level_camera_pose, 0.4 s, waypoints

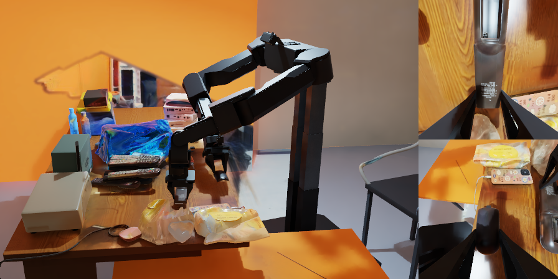R 41 753 1709, 17 69 -70, -97 0 -24, 40. L -102 779 1543, -1 99 14, 100 1 2, 42. Camera 816, 0 34 94, 100 0 0
R510688677517569430403500476040 L474695636499599514600501502042

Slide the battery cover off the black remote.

R511695676518569430403501476025 L474698639500599514600500500025
